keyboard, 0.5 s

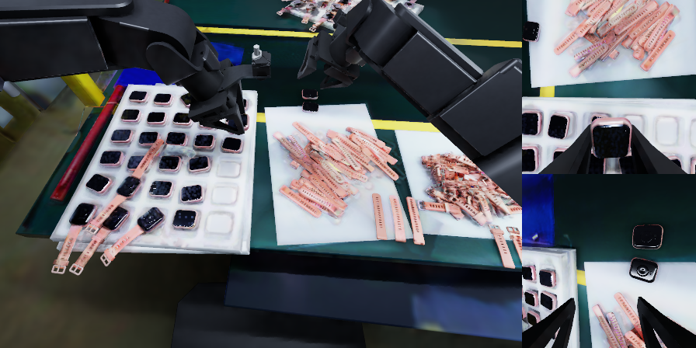R 121 353 463, -42 86 28, 90 44 0, 61. L -40 322 300, 45 89 3, -2 4 -100, 36. Base. Camera 464, 0 86 51, 100 0 0

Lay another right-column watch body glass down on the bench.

R> a13 r59 s16 k2 q2 j20 L> d21 r46 w44 i1 q3 l21 x11
